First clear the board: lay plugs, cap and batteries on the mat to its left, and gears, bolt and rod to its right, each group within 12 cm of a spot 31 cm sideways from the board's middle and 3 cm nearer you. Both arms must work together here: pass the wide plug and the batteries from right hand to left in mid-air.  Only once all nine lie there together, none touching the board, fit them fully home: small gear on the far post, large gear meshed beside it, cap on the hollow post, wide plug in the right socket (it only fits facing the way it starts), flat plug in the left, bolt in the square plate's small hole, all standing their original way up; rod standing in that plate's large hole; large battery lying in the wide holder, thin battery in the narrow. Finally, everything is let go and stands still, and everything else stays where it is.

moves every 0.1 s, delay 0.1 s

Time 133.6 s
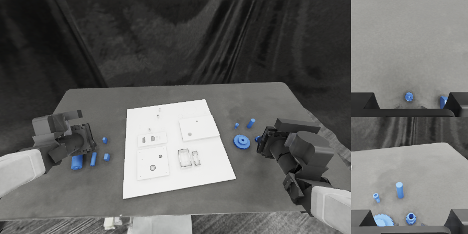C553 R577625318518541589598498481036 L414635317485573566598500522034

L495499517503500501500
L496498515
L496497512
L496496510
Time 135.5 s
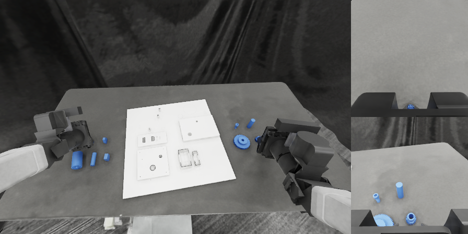C553 R577625318518542589598498481036 L412635321485571568598500522010

L500500499500500500490
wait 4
R500501502 L500498500
R501501504 L500495500
R502503509 L500485500
R503505514 L500475500
R505505519 L504462500500501500490
R506501524503500499500 L509452498500502500490
R505494522505500499500 L509457496
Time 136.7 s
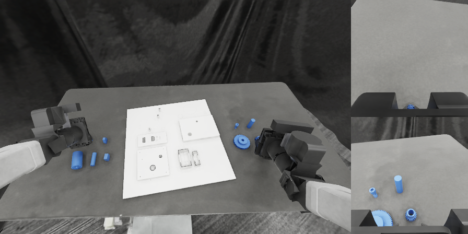C553 R577631319517547586598498481036 L412629323485572568598500522010

R504492521507500498500 L519460497500504500490
R504491520508500498500 L530466496498507500490
R504491520508500498500 L532475495497507500490
R504490519508500498500 L539479496498509500490
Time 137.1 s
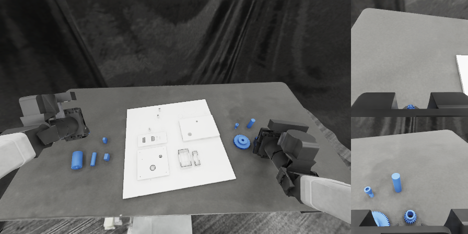C553 R577635321517549586598498481036 L418619325488571570599500517010

R504487518508500498500 L541481497499509500490
R504487518509500498500 L544482499499510500490
R503487516508500498500 L548482502500511500490
R503486515507499498500 L549483503501511500490
